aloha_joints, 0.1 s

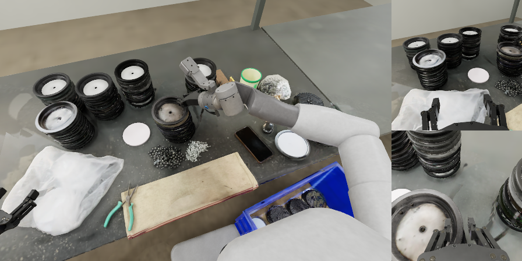R joints 81 33 -79 -87 102 38 -33, 623 -19 163, 70 38 -60, 47 -88 0, 28. L joints 12 40 -66 -118 -24 61 -71, 361 437 275, 89 -36 -26, -37 -93 3, 72. Camera 129 86 714, 52 -17 -84, -31 -95 0
[0.217, 0.695, -1.160, -2.062, -0.421, 1.063, -1.245, 1.00, 1.411, 0.576, -1.385, -1.520, 1.779, 0.670, -0.580, 0.38]

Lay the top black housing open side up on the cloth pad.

[0.217, 0.695, -1.160, -2.062, -0.421, 1.063, -1.245, 1.00, 1.400, 0.575, -1.391, -1.519, 1.768, 0.658, -0.574, 0.00]
